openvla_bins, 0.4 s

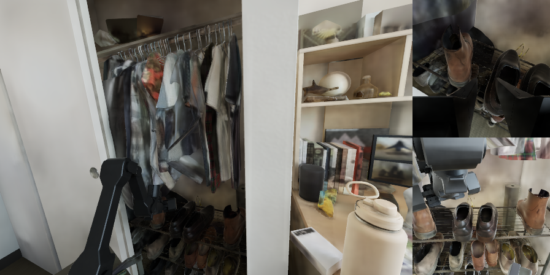R -252 399 808, 0 42 91, 98 -18 9, 25. Camera 467, -7 -98 -18

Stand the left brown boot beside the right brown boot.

85 131 168 126 96 115 78
